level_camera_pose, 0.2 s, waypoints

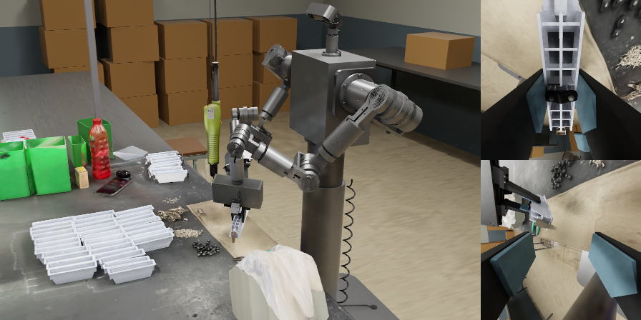R 1 735 1756, 8 70 -71, -36 68 64, 57. L -5 776 1596, 3 94 33, -97 -5 24, 24. Camera 871, 0 34 94, 100 0 0
R500684689508570429464568564057 L499694649503594533403495524024

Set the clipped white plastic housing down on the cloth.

R500684689508570429464568563058 L488695649479591535412467534014
